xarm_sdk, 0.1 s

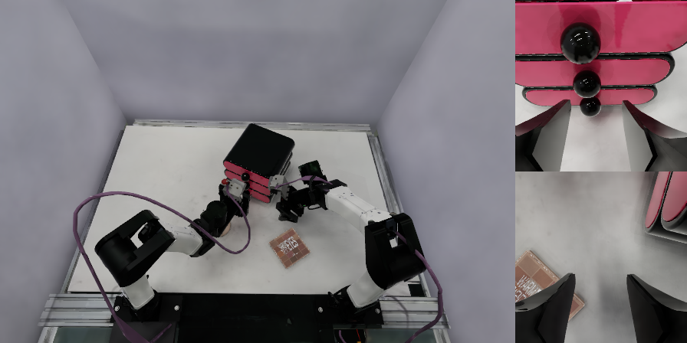R 304 -108 77, 11 68 -72, 98 -21 -5, 49. L 353 29 112, 88 -45 -15, -45 -89 1, 52. Camera -99 0 938, 55 -2 -84, 0 -100 3
right.set_servo_cartesian([303.7, -107.7, 76.7, -176.4, -43.5, 75.5])
right.set_gripper_position(470)
left.set_servo_cartesian([353.3, 29.0, 112.4, 175.2, -81.5, -22.2])
left.set_gripper_position(503)

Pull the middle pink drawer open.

right.set_servo_cartesian([303.8, -107.5, 76.7, -176.4, -43.5, 75.5])
right.set_gripper_position(472)
left.set_servo_cartesian([368.6, 29.7, 94.7, 181.6, -77.1, -27.5])
left.set_gripper_position(501)
